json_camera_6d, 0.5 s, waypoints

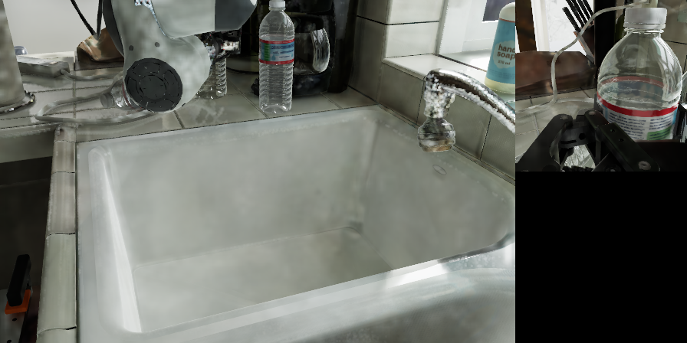R -90 -250 856, 8 -43 90, 100 4 -8, 60. Camera 309, 0 -89 -46
{"arm": {"position": [-0.090, -0.250, 0.856], "rotation": [-0.002, -0.900, -0.435, 0.996, 0.035, -0.077], "gripper": 0.060}}

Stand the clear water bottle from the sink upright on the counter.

{"arm": {"position": [-0.091, -0.242, 0.860], "rotation": [-0.004, -0.900, -0.436, 0.997, 0.031, -0.073], "gripper": 0.020}}
